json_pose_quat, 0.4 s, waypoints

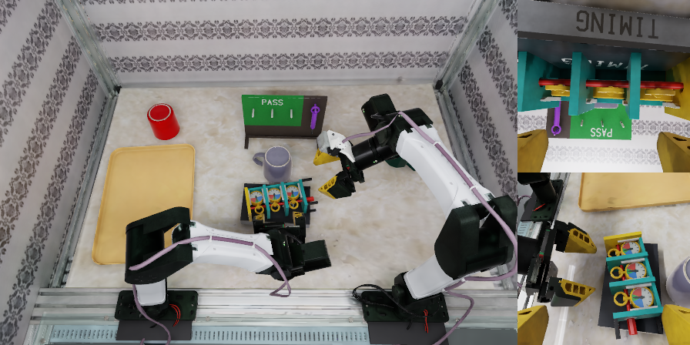R 247 -98 227, -12 81 -57, 99 6 -12, 75. L 198 -1 101, 87 3 -50, -6 100 -4, 72. Camera -185 17 963, 51 3 -86, 1 -100 -3
{"right": {"position": [0.247, -0.098, 0.227], "rotation": [0.369, -0.627, -0.627, -0.276], "gripper": 0.075}, "left": {"position": [0.198, -0.001, 0.101], "rotation": [0.500, -0.033, 0.865, -0.001], "gripper": 0.072}}

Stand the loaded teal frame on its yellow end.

{"right": {"position": [0.248, -0.098, 0.227]}, "left": {"position": [0.219, -0.004, 0.091], "rotation": [0.498, -0.057, 0.865, 0.017], "gripper": 0.073}}
